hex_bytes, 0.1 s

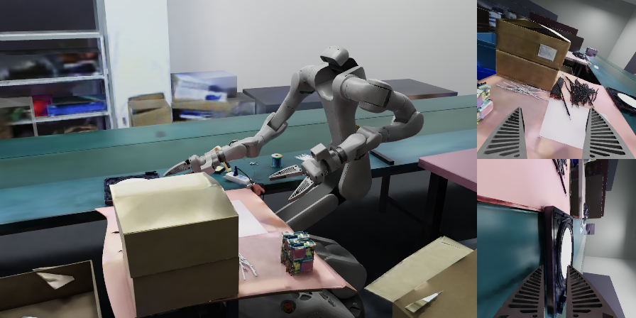R -310 776 1865, -91 34 -22, -33 -94 -8, 40. L 153 661 1499, -86 36 -35, -46 -28 84, 119. Camera 822, 0 34 94, 100 0 0

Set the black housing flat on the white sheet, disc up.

8027FB81C800800800AA880080080080080080002F
